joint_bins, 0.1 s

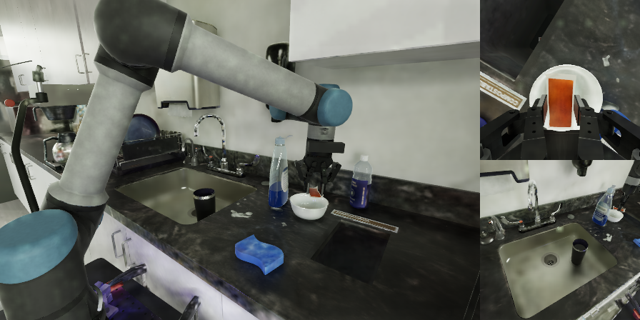R joints -213 -64 85 -109 -89 -246, 615 -240 101, -3 3 -100, -55 84 4, 33. Camera -52 -486 382, 75 60 -27, 62 -78 -2

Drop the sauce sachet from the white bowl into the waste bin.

120 127 132 124 128 121 62
